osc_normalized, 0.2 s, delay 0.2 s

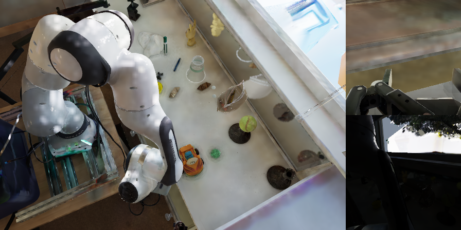R 279 -284 -105, 43 23 -87, 0 97 25, 87. Camera 236 -462 877, 17 37 -91, 91 -42 0

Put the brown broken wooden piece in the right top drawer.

[-0.098, -0.053, 0.207, 0.001, 0.004, 0.007, -0.95]
